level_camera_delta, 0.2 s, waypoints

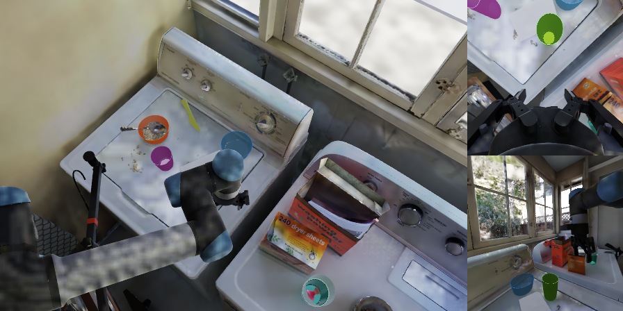R -35 1050 364, -7 100 -4, 99 8 10, 85. Camera 1227, 0 89 46, 100 0 0

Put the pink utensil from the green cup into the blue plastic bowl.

R581491417500474503501
